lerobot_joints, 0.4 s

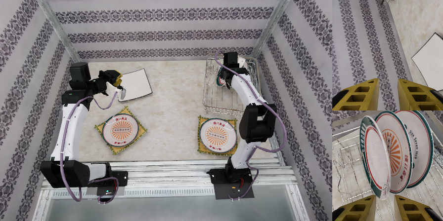R joints 1 105 90 -35 21 27, 487 -346 182, 60 -35 -72, -54 -84 -4, 19. L joints 3 74 77 -35 37 109, 366 207 327, 69 -58 -43, -34 27 -90, 18. Camera -160 5 952, 49 0 -87, -2 -100 -1
{"right_j1.pos": 1.2, "right_j2.pos": 105.0, "right_j3.pos": 89.7, "right_j4.pos": -35.0, "right_j5.pos": 21.3, "right_j6.pos": 27.4, "right_grip.pos": 20, "left_j1.pos": 2.9, "left_j2.pos": 73.8, "left_j3.pos": 76.8, "left_j4.pos": -34.7, "left_j5.pos": 36.8, "left_j6.pos": 109.2, "left_grip.pos": 20}

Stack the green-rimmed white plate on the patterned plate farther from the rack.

{"right_j1.pos": 0.2, "right_j2.pos": 105.9, "right_j3.pos": 91.2, "right_j4.pos": -36.2, "right_j5.pos": 20.6, "right_j6.pos": 25.3, "right_grip.pos": 20, "left_j1.pos": 2.9, "left_j2.pos": 73.8, "left_j3.pos": 76.8, "left_j4.pos": -34.7, "left_j5.pos": 36.8, "left_j6.pos": 109.2, "left_grip.pos": 20}
